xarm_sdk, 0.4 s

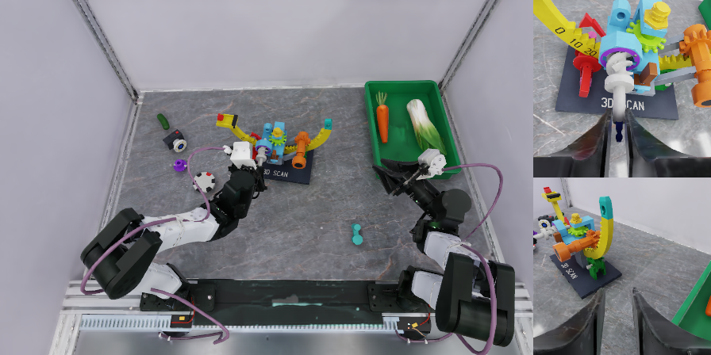R 295 -234 202, 75 64 15, 65 -76 0, 24. L 331 85 129, 94 -21 -26, -14 -96 25, 12. Camera -149 24 948, 48 4 -88, 1 -100 -4
right.set_servo_cartesian([294.7, -233.9, 202.2, 0.3, -81.4, -139.8])
right.set_gripper_position(256)
left.set_servo_cartesian([331.2, 85.3, 129.0, 135.3, -68.7, 34.2])
left.set_gripper_position(121)

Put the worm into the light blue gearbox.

right.set_servo_cartesian([294.7, -233.7, 202.2, 0.1, -81.5, -139.5])
right.set_gripper_position(255)
left.set_servo_cartesian([346.0, 82.6, 129.5, 135.5, -68.9, 34.0])
left.set_gripper_position(0)
